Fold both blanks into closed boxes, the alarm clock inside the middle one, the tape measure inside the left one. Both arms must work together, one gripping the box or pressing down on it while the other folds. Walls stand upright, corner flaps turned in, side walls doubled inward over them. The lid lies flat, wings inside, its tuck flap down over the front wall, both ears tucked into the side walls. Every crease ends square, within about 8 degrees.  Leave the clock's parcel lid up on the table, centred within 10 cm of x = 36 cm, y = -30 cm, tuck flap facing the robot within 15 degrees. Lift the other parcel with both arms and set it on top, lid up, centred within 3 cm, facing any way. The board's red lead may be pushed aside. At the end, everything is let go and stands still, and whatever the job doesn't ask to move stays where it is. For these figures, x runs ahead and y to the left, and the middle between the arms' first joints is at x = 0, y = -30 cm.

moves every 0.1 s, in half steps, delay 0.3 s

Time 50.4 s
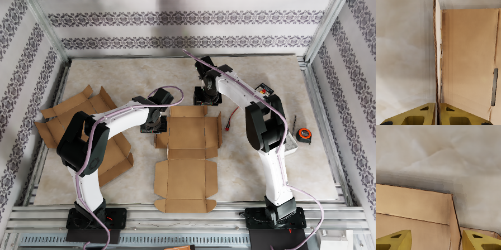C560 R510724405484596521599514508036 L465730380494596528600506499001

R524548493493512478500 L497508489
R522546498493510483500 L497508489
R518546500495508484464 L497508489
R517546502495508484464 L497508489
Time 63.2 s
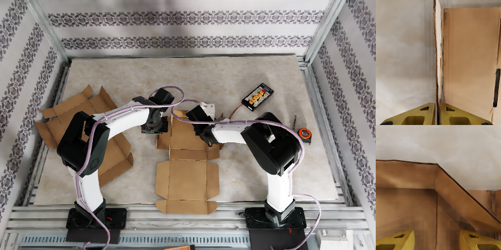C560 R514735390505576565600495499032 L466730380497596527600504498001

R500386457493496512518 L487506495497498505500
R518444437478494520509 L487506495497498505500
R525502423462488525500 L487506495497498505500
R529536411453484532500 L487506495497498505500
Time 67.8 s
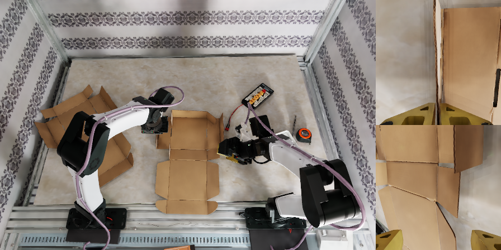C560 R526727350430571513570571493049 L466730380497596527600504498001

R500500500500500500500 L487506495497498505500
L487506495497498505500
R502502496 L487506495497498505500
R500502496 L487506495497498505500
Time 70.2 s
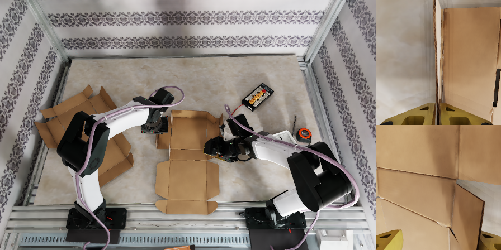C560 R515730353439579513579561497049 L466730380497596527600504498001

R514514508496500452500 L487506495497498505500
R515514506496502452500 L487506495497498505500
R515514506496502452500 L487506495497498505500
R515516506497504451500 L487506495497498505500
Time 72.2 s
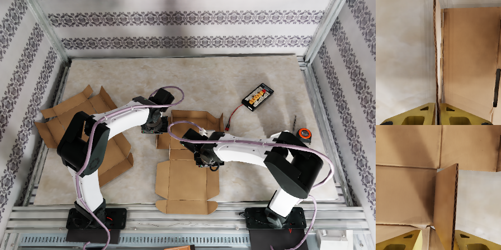C560 R514734349503594535600495505020 L466730380497596527600504498001

R498472538559512504500 L487506495497498505500
R496470537561512505500 L487506495497498505500
R495470534547512505500 L487506495497498505500
R497472530533514506500 L487506495497498505500
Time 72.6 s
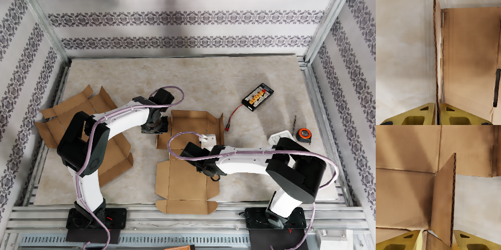C560 R515736349503587550600493506020 L466730380497596527600504498001

R497472530524514506500 L487506495497498505500
R500476525520512504500 L487506495497498505500
R501478523519512503479 L487506495497498505500
R504478522517512502479 L487506495497498505500
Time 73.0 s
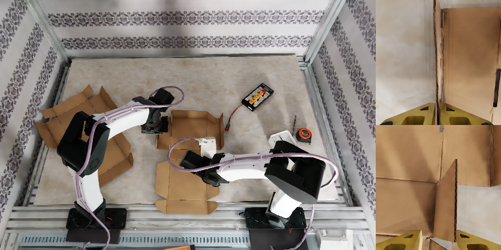C560 R514735350502579561600494505020 L466730380497596527600504498001

R503480520515510501495 L487506495497498505500
R504482518515508501500 L487506495497498505500
R504482518513508500500 L487506495497498505500
R502484517512506499500 L487506495
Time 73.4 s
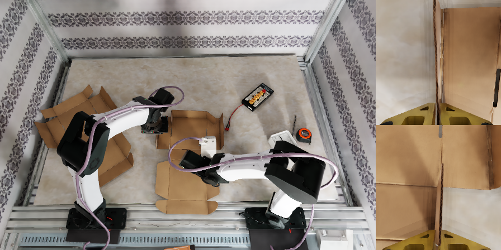C560 R514734351502578563600495503000 L466730380497596527600504498001

R500488513509504500500 L487506495
R498490512507504499500 L487506495
R495492509 L487506495499502506500
R495492509 L489506494499502506500
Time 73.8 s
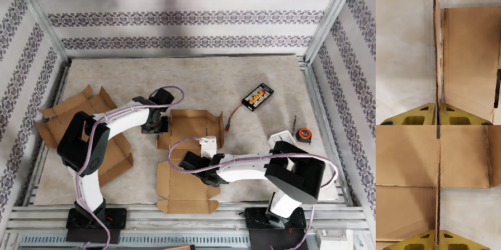C560 R514733352503575566600494502000 L466731380497596527600503500001

R496496507 L489506494499502506500
R496500503 L489506494497504505500
R496502500 L491504495497506505500
R496504500 L492504494497506505500
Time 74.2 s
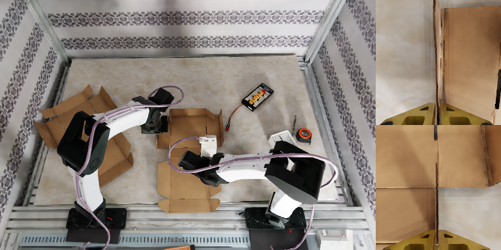C560 R514732353504574567600494500000 L466731380496596527600504501001

R496506498 L492504494497506505500
R496506498 L492504494497506505500
R496504498 L492504494497506505500
R498504499 L492504494497506505500
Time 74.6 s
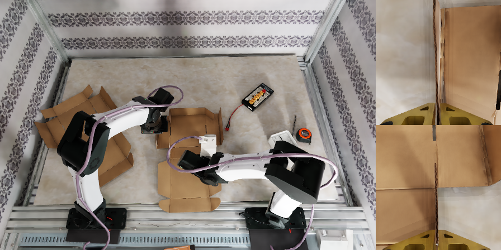C560 R514732353505573568600493500000 L465731380496596527600504502001

R496502498 L494504494497506505500
R496502498 L494504494497506505500
L494504494497506505500
L494502494498506504500
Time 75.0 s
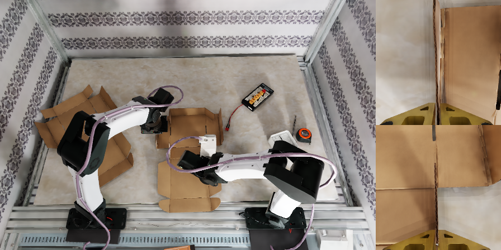C560 R514732353505573568600493499000 L465731380496596527600504502001

L494502494498506504500
L495502493498506504500
R499504497 L495502493498506504500
L496502495498506504500
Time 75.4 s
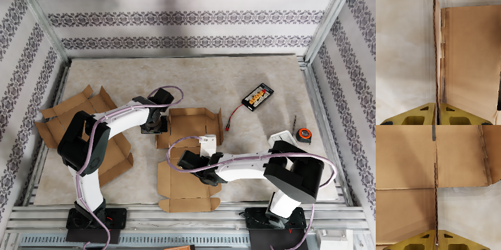C560 R514732353505573568600494499000 L465731380495596527600504502001

L497500494498506504500
L497500494498506504500
L498500495
L498500495
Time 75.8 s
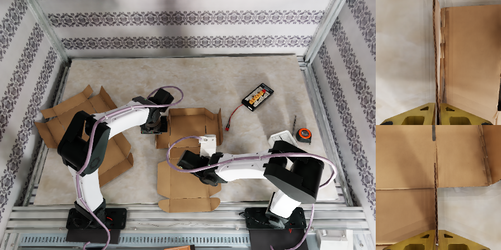C560 R514732353505573568600494499000 L465731380495596527600505502001

R501502498500498500514 L498500495
R501502498500498500512 L497500494
R503502499498498499508 L498500495
R512506495497498494500 L500500496
R515508492495498493500 L502500496
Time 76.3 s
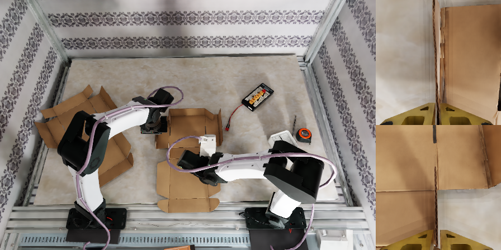C560 R513732354503573568600496499008 L465731380495596527600506500001

R514508491495498493500 L500500496
R517508498497498494500 L502500496
R518506505497498494500 L502500496499494497500
R517506507497496494500 L502500496499494497500
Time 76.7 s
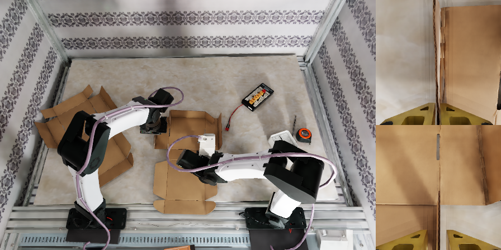C560 R512731354502573569600498499012 L464731380494596527600507497001

R510504507497494496500 L502500496499494497500
R504504509496492498500 L502500496500494496500
R500502504497494501500 L502500496499494497500
L502500496499494497500
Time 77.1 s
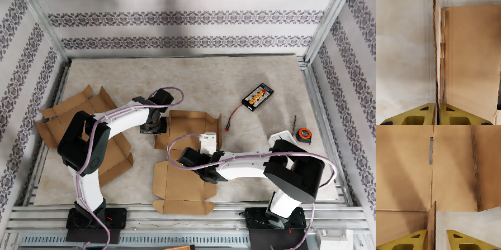C560 R514732356504573568600495499012 L464731380494596527600508497001

R496500495 L502500496499494497500
R494500494 L502500496499494497500
R494500494 L502500496500494496500
R494500494 L502500496500494496500
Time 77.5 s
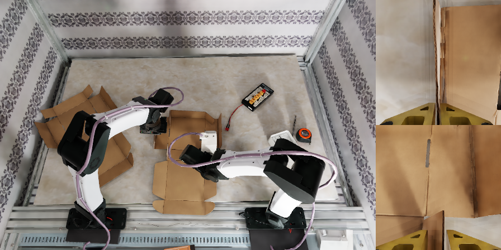C560 R515732357504573568600493501012 L464731380494596526600508497001

R496498495 L502500496499494497500
R496496495 L502500496499494497500
R495496497501498503488 L502500496500494496500
R496496498501498503488 L502500496500494496500
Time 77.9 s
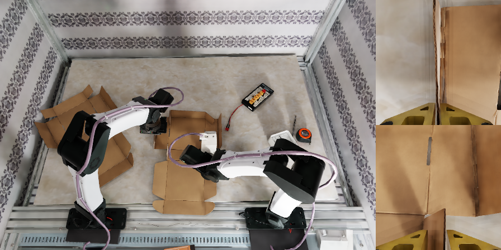C560 R515732357504574567600494502012 L464731380494596526600508497001

R511500497 L502500496499494497500
R514504494498500490500 L502500496499494497500
R514504494498498490500 L502500496499494497500
R514504494498498490500 L502500496499494497500
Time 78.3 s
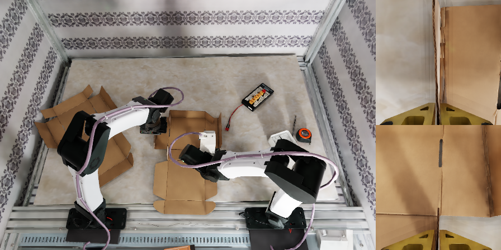C560 R512731357499573568600500502002 L464731380494596526600507497001

R514504494498498490499 L502500496499494497500
R513506493498498490499 L501500498499494497500
R513506493498498490499
R513506493498498490499
R512506495498498490499
R512508495498498492499
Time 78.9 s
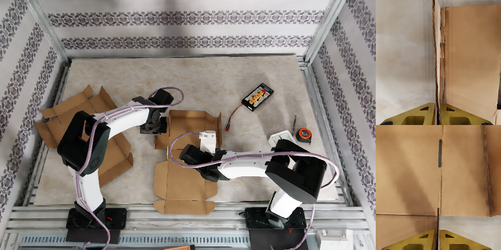C560 R512731357499573569600500502002 L464731380494596526600507497001

R512508495498498492499
R512508495498498492499
R512508495498498492499
R512508495498498492499
R507508495481500492499
R502506496464502492499
R499506497454500493499
R497512496450502496499
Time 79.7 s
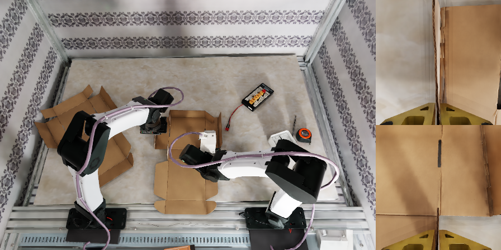C560 R512731357500573569600499502001 L464731380494596526600507498001

R497518496452500497499
R496520498452500497499
R498520499453500500499
R498518499453500500499
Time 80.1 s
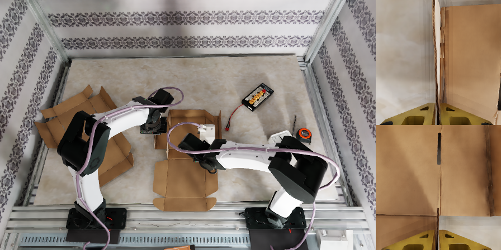C560 R512728358502582557600497501001 L464731380494596526600507498001

R498518499454500501499
R497516501454500501499
R497516501454500501499
R497514501454502501499
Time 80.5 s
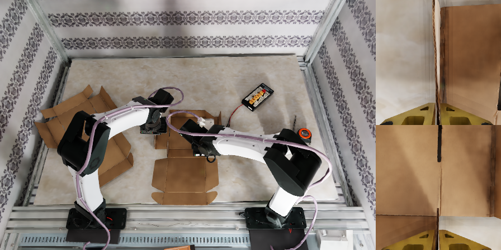C560 R512729360502592540600497502001 L464731379494596526600507498001

R499514502454502501499
R498514504456502501499
R498514504456504501499
R498512504456504501499
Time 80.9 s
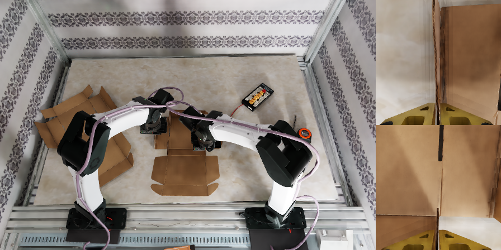C560 R512729362503598520600496504001 L464731379494596526600507498001

R498512504456506501499
R498514504455506503499
R500514504455508503499
R500514504455508503499
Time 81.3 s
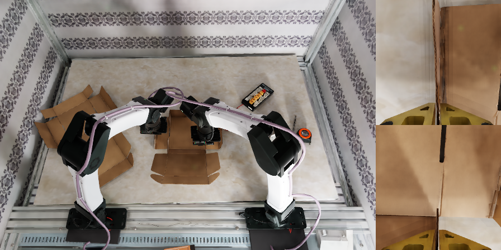C560 R512730363504600503600496506001 L464731379494596526600507498001

R499512502468508501499
R500510500481510501499
R498508499490510502499
R498508499490510502499
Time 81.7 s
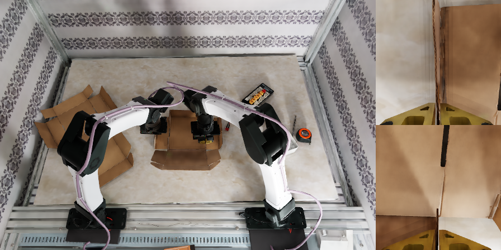C560 R512731365504599485600498507001 L464731379494596526600507498001

R501508498490510502499
R501506498491510500499
R499506497493510501499
R500506496494508499499
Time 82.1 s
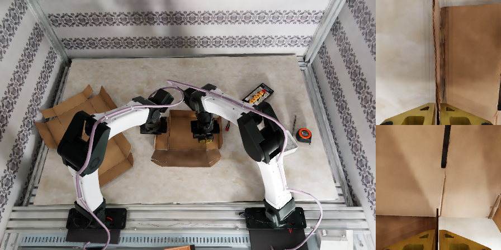C560 R512731365503598483600498508001 L464731379494596526600507498001

R500506496494508499499
R499506497496508500499
R499506497496508500499
R499506497496506500499
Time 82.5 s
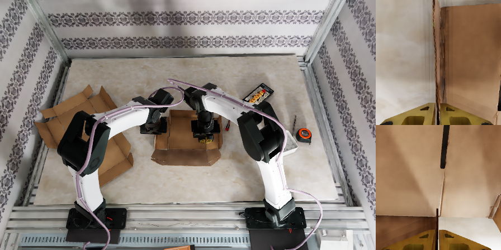C560 R512731365503598481600499507001 L464731379494596526600507498001

R499506497496506498499
R499504497496506498499
hold
hold
hold
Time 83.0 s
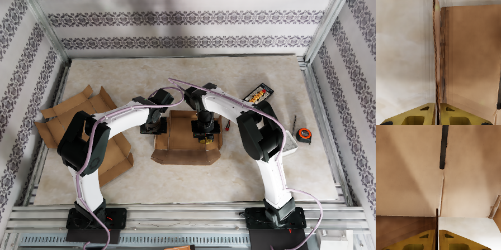C560 R512731365502598479600499505001 L464731379494596526600507497001

hold
hold
L500500500501494498500
R500500500502498501529 L500500500501494498500
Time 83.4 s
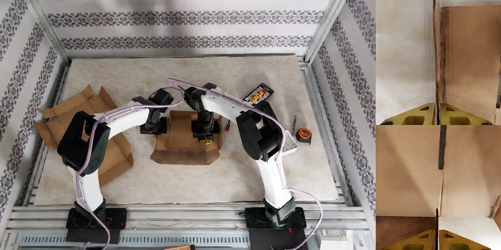C560 R512731365502598478600498503001 L464731379494596526600507497001

R500500500502498501529 L500500500501494498500
R497502505504498502519 L500500500501494498500
R490504515508498506500 L500500500501494498500
R489504517508498506500 L500500500501494498500
R489504517508498506500 L500500500501494498500
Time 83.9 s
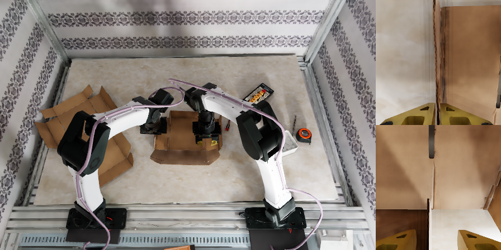C560 R514731363505597475600496503029 L464731379494596526600507497001

R487480520508498506500 L500500500501494498500
R488454523509498505500 L500500500501494498500
R489434526507498504500 L500500500501494498500
R492422523 L500500500501494498500
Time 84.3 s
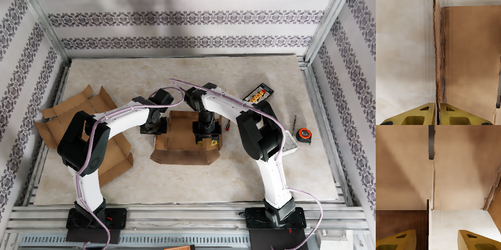C560 R513731363504597476600496503029 L464731379494596526600507497001

R501422514 L500500500501494498500
R509426505 L500500500501494498500
R510452498496498495500 L500500500501494498500
R511478492494498494500 L500500500501494498500
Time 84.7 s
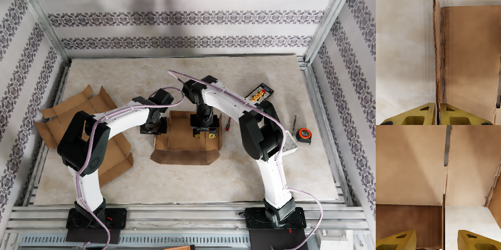C560 R510722368500598481600500502029 L464731379494596526600507497001

R537470481495508502520 L500500500501494498500
R557446478499518511520 L500500500501494498500
R551440468502530522510 L500500500501494498500
R522430464512538533500 L500500500501494498500
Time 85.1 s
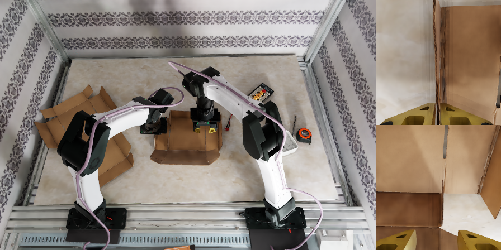C560 R511717369501598480600500502034 L464731379494596526600507497001

R493436462515540540500 L500500500501494498500
R482448466517542541500 L500500500501494498500
R481454472516544542500 L500500500501494498500
R486452479517546541500 L500500500501494498500
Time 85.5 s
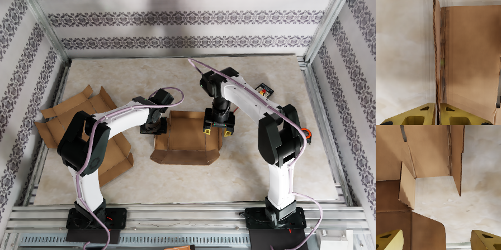C560 R522711362492597479599505485049 L464731379494596526600507497001

R487448482517544541500 L500500500501494498500
R487448482517542541500 L500500500501494498500
R487452482516540538500 L500500500501494498500
R488456484513536534500 L500500500501494498500
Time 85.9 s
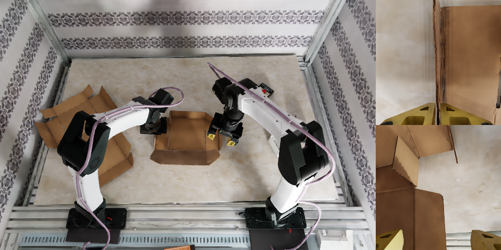C560 R524708355475596487592519466049 L464731379494596526600507497001

R484458492513530532500 L500500500501494498500
R484462496512524529500 L500500500501494498500
R485464499513520527500 L500500500501494498500
R485464499512518524500 L500500500501494498500
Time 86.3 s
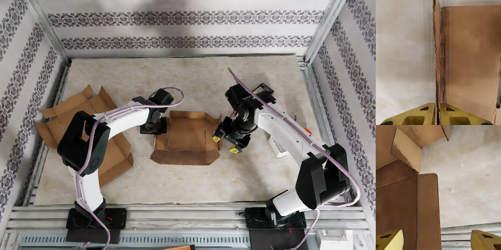C560 R526704349463593495582530451049 L464731379494596526600507497001

R485464499512516524500 L500500500501494498500
R487464500512516524500 L500500500501494498500
R486466501511512522500 L500500500501494498500
R485470508511506517500 L500500500501494498500
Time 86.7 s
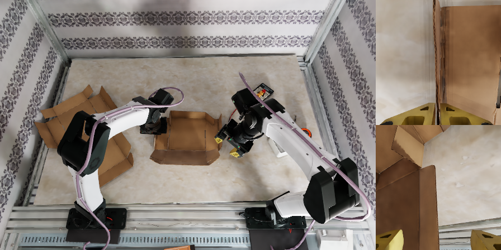C560 R526703347458591500576535445049 L464731379494596526600507497001

R483472511511500513500 L500500500501494498500
R483476511510498510500 L500500500501494498500
R483476511510498510500 L500500500501494498500
R483476511510498512500 L500500500501494498500
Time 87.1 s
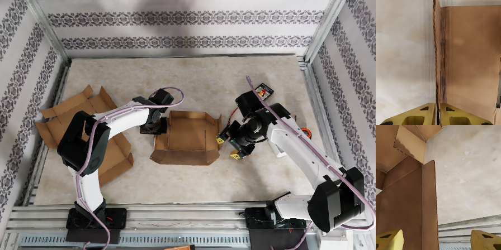C560 R527702346455589502571538441049 L464731379494596526600507497001

R483476511510498512500 L500500500501494498500
R483476511510498510500 L500500500501494498500
R484476512510498510500 L500500500501494498500
R488478510509498509500 L500500500501494498500
R491480509508500506500 L500500500501494498500
R493482505506500506500 L500500500501494498500
R495488504 L500500500501494498500
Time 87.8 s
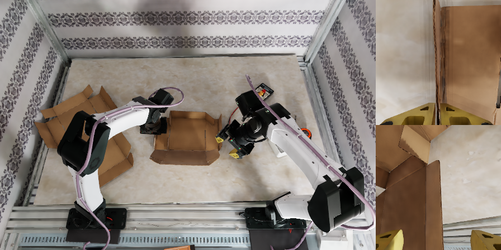C560 R526701347453588503571540442049 L464731379494596526600507496001

R499496502 L500500500501494498500
L500500500501494498500
L500500500501494498500
L500500500501494498500
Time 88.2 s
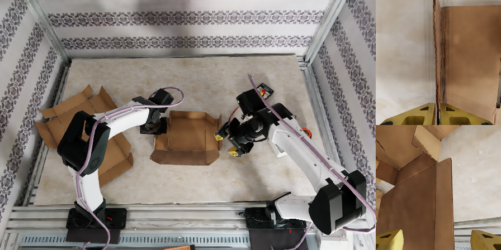C560 R525699348451587506570544443049 L464731379494596526600507496001

R494530499498500499500 L500500500501494498500
R488560498496498498500 L502500501501494498500
R487582495495498497500 L500500500501494498500
R486600492491498495500 L500500500501494498500
R484606500493500496500 L500500500501494498500
R487586502495500497500 L500500500501492498500
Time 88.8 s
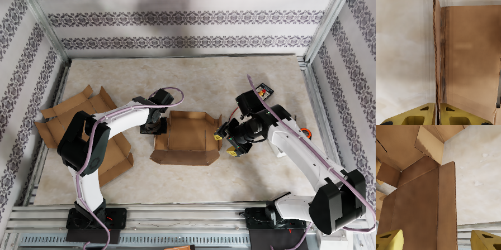C560 R524702348450586507569545443049 L464731379494596526600507496001

R494550503 L500500500501494498500
R497516505 L500500500501494498500
R502510501 L502500501501494498500
R504512497 L500500500501492498500
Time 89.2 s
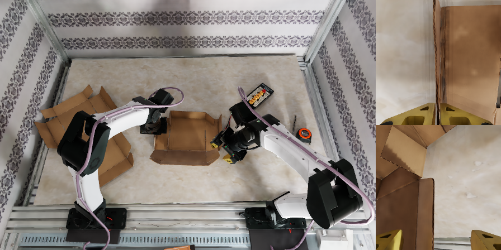C560 R522714347450587504569543442049 L464731379494596526600507496001

R484510500497500496500 L500500500501492498500
R462506503499500497500 L500500500501494498500
R451506503 L500500500501494498500
R452510509 L500500500501492498500
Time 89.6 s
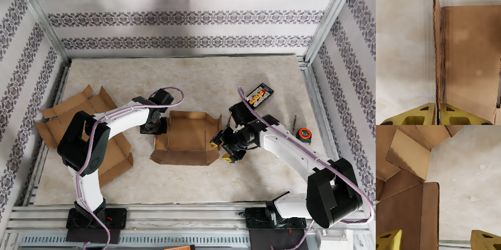C560 R521714348450586505569544442049 L464731379494596526600507496001

R474516511499506493500 L500500500501492498500
R493518512499506493500 L500500500501492498500
R508518511499506493500 L502500501501492498500
R509516509500492484500 L500500500501492498500
